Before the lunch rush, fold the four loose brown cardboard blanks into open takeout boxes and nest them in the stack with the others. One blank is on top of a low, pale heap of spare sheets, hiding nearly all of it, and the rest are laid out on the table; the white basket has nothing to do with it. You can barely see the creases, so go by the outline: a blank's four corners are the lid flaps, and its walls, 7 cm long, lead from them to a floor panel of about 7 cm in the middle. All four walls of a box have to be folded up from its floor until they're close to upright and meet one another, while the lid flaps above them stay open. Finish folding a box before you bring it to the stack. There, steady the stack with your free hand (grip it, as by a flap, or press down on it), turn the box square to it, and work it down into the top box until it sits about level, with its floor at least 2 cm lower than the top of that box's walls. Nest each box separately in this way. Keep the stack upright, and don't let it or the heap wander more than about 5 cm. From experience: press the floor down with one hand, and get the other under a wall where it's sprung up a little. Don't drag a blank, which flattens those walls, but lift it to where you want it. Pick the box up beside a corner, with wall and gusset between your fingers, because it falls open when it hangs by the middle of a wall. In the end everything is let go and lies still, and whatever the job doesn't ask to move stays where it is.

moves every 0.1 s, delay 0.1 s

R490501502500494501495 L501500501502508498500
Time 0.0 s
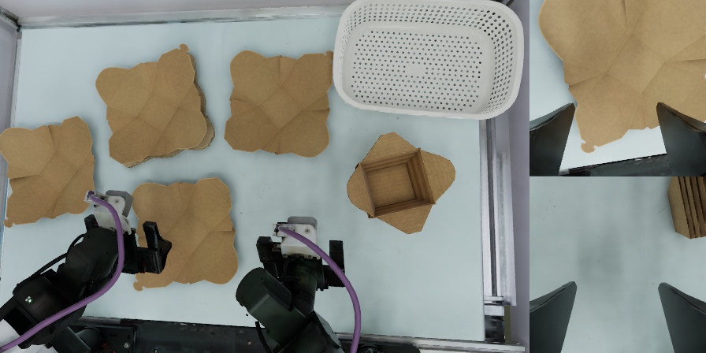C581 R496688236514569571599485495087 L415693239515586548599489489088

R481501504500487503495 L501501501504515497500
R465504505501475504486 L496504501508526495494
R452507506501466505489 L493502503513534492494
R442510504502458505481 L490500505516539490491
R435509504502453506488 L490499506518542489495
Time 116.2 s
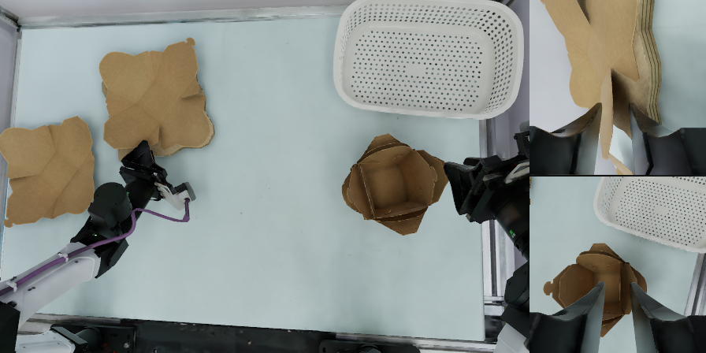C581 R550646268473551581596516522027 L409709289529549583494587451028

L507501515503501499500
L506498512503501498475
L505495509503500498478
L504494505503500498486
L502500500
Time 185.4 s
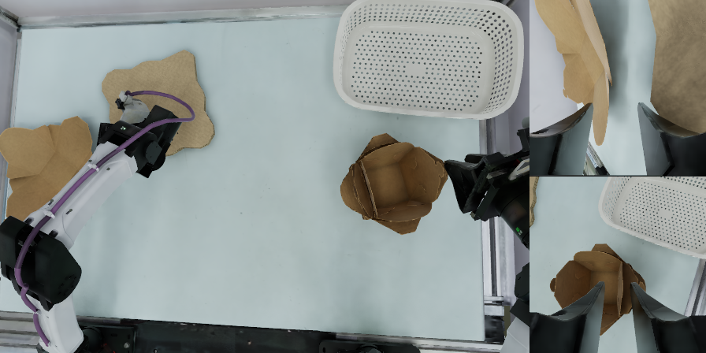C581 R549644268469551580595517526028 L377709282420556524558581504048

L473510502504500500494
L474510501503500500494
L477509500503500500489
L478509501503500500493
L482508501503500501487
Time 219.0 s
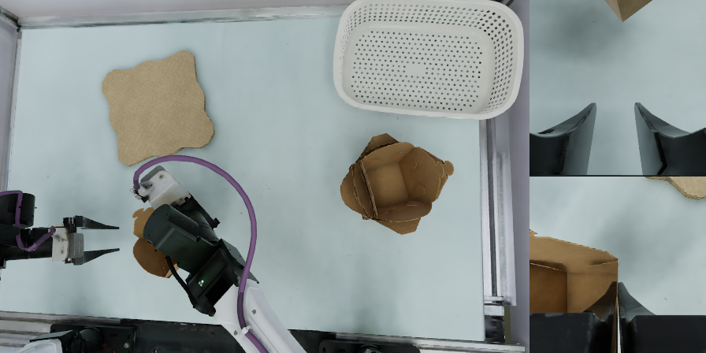C581 R440681252448570549578515561001 L397699237584554501508490401041

R565421506500505503500 L511510530474484530500
R568434502498504501500 L515510538475477533500
R572448500495504499500 L523508541478469533500
R574454499494504499500 L529504545482464533500
R575457499495504500500 L541499549489458529500
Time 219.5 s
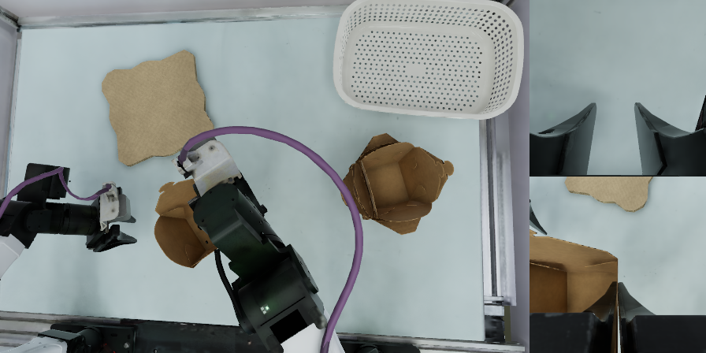C581 R467651260452565558584516552001 L408700244563577493529468410041

R575458499496504500500 L549495552494453525500
R576463499497504501500 L562490550500449518500
R576467500497503502500 L570484549504445513500
R577479504497503502500 L581478546508444504500
R577489507496503502500 L589473543510443498500
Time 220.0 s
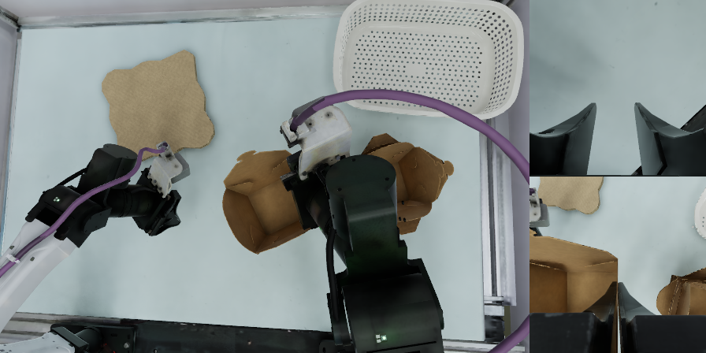C581 R501633265461563567591516539001 L433697253542590510572473436041

R576502511496503502500 L594468537511443489500
R576509513496503503500 L598464533512444483500
R572514512497503504500 L599458525512446476500
R567516511498504504500 L600452520512447471500
R547515507499502504500 L598447513510450466500
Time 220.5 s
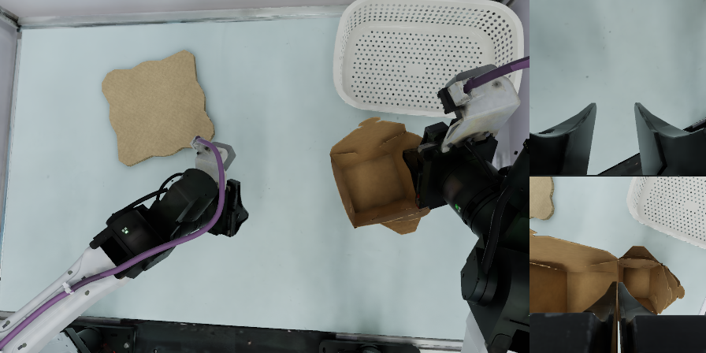C581 R533634270470565570595516525001 L465688253541585533590466474041

R530512504499500504500 L596442507508452462500
R510505502500497504500 L587446505507458463500
R497501501501495504500 L579450505506464464500
R493499500500496504500 L562466516507473472500
R492500499500496504500 L548480527507479479500
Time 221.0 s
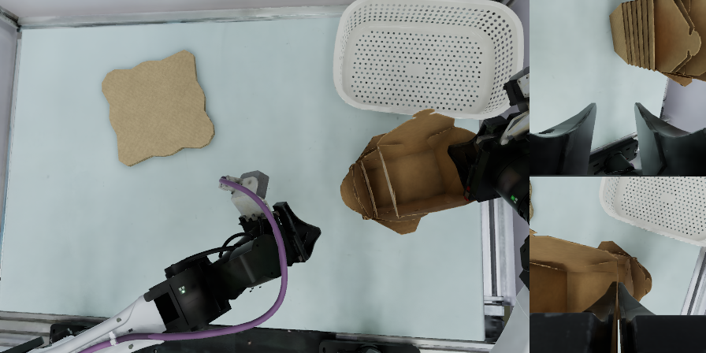C581 R546638272473565571596517521001 L497675244550570551578438508041

R493500499500497504500 L532489534507484486500
R494501500499497504500 L522492536508487490500
R494502500499498503500 L514487530508490492500
R496502500 L510481527509491492500
R498502500 L508477526509492492500
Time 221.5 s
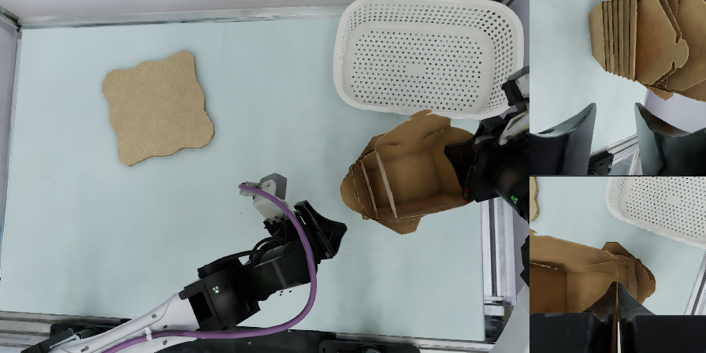C581 R544637272470564570595519523001 L506678246550567554572433517041

L508477524509492493500
L508478523509493493500
L508479522509493493500
L505485520508493495500
L503491516506494496500
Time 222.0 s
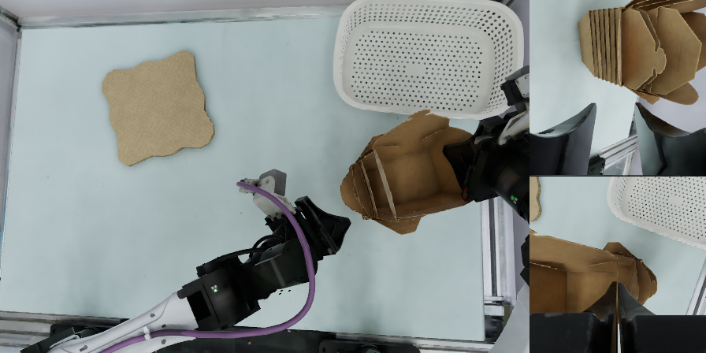C581 R544637272469564570595520524001 L508674249552562559568428516041

L502495510504496498500
L501497505502498499500
L500498501
hold
hold
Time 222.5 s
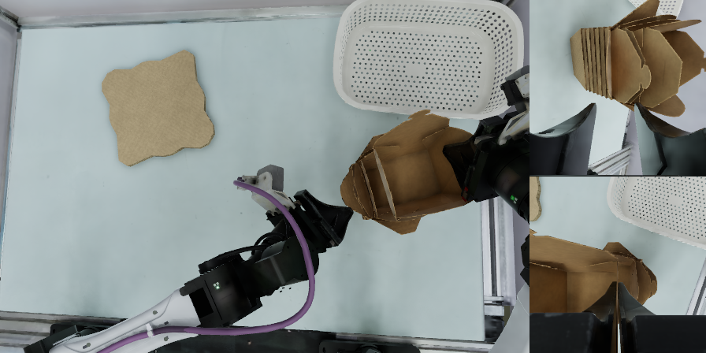C581 R544637272469564570595520524001 L509673252550559563566426516041

L500501498
L500501498
L500501498
L500501498
L500501498
L500500498
L500501498
R502499503502500499500 L501501500
R503499506504500498500 L502502501500501500500
R504501507505501497500 L504506504500501500493
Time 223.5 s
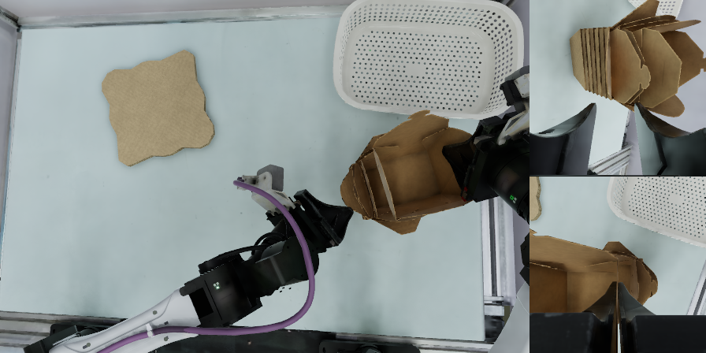C581 R544638272469565570595521523001 L509672253550558564565426516041

R505501508507501496500 L505512507500501500493
R504500506508501496500 L507515509499501500493
R502497503508501496500 L508516511
R501493500508501496500 L509512511
R501492499507501496500 L510508510
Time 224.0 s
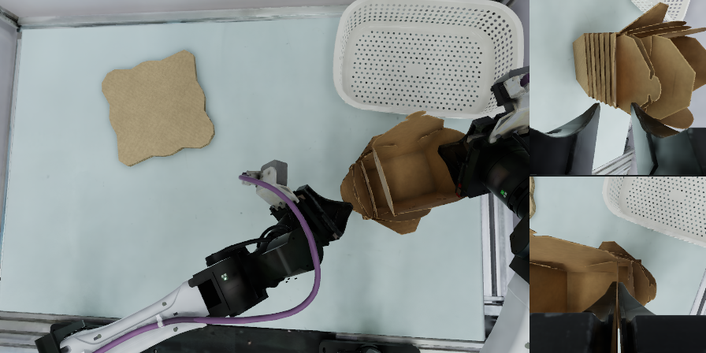C581 R545645273469565570595521523001 L510678255549560563566427518033

R501491500506501497500 L510506509501502499495
R501490500505501497500 L510505509501502499495
R502489501505501497500 L509506509501502499494
R501489501505501497500 L508507509
R501489500504501497500 L507507507
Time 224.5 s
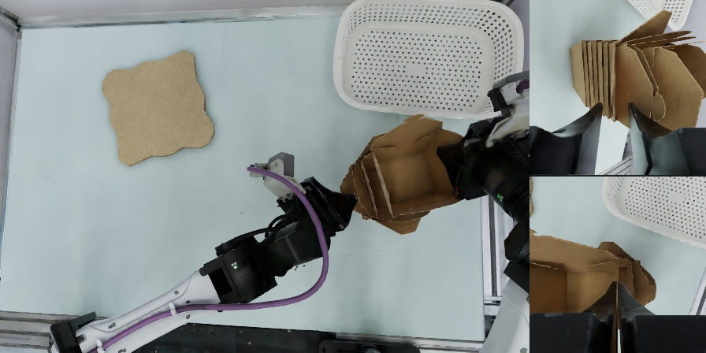C581 R545645273469564571595520524001 L513680259549560563565427518027

R501489500504501497500 L507505506
R501489500504501498500 L506503504
R500491500504501498500 L505501503
R500494501 L503500502501502500474
L503500502501502501474
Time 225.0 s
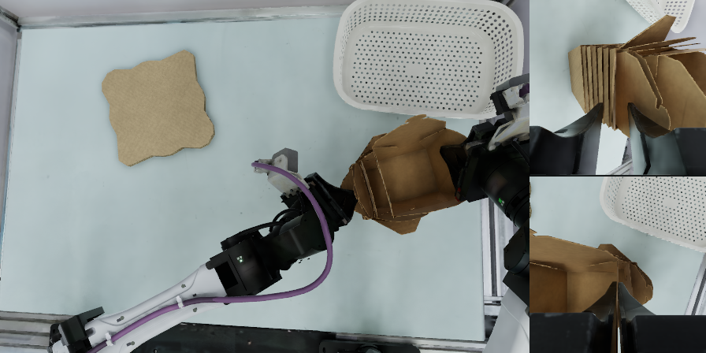C581 R545642273472562573596516523001 L514681260550560563565426518022

R500503501 L503500501501502501484
R500505501 L502501501
R500505501
R499504501
R499504501
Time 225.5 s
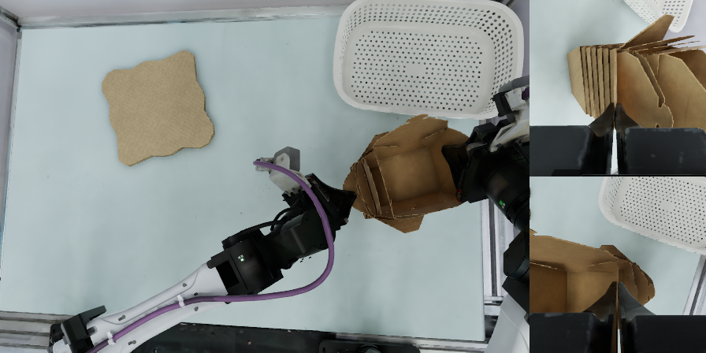C581 R545641273473561574596515523001 L515681261550559563566426517002

R500504501
R500504501 L500502500
R500503501 L500502500
R500503501 L500502500
R500502501 L500502499
R500502501
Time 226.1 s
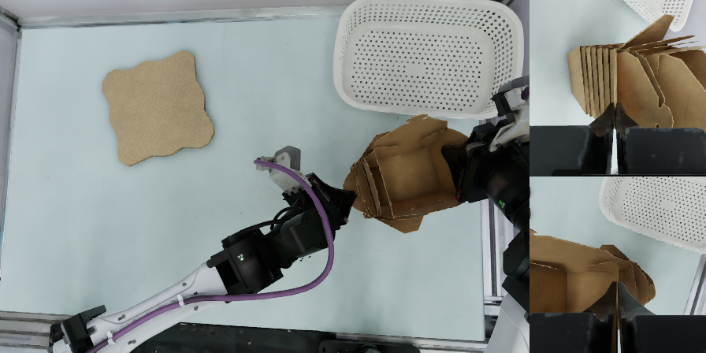C581 R545642273472561574596516523001 L515681261550559563566427516002

L500502499
hold
hold
hold
L500502499
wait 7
R500502500500500499500
R501505501500500497500
R502512502499500495500
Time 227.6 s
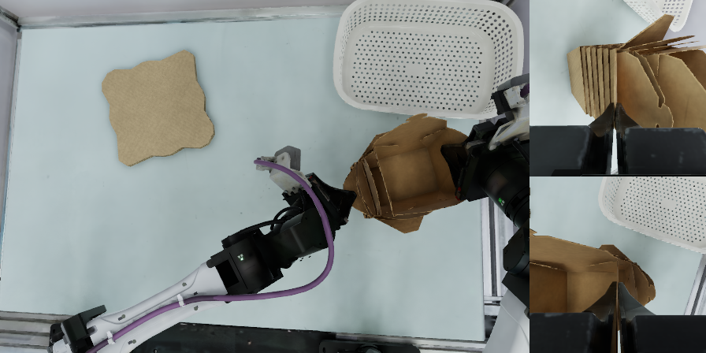C581 R545643273472562574596516523001 L515681261550559563566427516002

R503519503499500492500
R504523503499499490500
R504523503500499489500
R504519502501499489500
R503515501503500490500
